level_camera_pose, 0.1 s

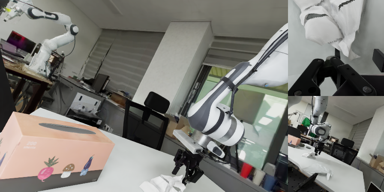R 256 201 608, -7 99 12, -42 -14 89, 60. Camera 261, -3 -7 100, 90 -44 0
R564550402493599512458486589060

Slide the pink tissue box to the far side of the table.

R564550401493599512457486589060
